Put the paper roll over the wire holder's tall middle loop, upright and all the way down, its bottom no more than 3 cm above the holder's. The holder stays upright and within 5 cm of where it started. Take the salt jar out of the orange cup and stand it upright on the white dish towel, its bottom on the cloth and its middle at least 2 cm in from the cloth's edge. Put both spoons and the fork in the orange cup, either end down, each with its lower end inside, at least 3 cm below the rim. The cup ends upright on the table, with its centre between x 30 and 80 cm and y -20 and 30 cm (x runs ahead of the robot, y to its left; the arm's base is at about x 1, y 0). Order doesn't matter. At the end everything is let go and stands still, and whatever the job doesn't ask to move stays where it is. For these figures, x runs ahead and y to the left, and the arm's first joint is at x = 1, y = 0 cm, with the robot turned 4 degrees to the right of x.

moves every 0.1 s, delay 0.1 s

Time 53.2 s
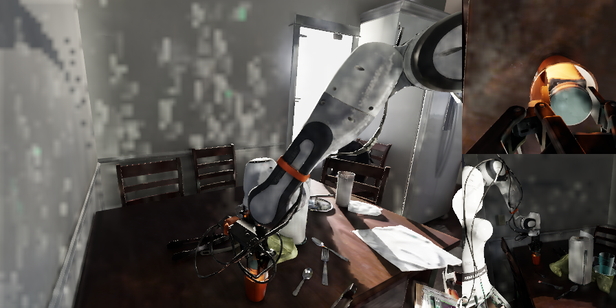C513 R521632399500600499438501578044e588486349

R504495499
R504499498
R504502497
R502503497
R500502498
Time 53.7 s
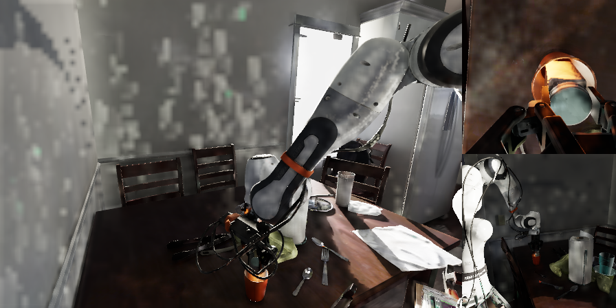C513 R522631399500600499438501579044e590485348

hold
R498500501
R499500502
R499500502
R499500502
R499500501
R499501501
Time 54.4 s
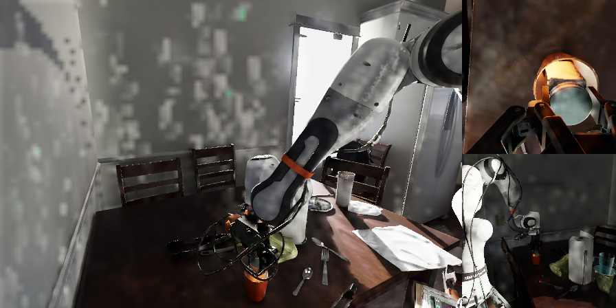C513 R522631399500600500438501579044e590485348

hold
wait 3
R500481500
R500461500
R500440500
R501425497
